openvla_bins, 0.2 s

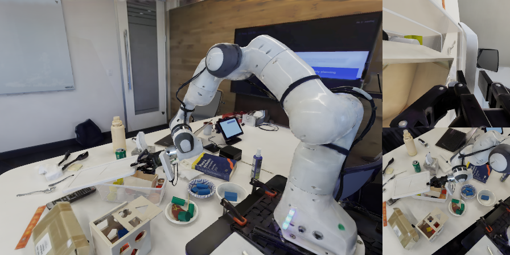R -275 191 918, -95 31 -6, -28 -91 -31, 23. Camera 650, 3 -94 -33

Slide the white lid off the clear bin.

128 128 128 128 128 128 70
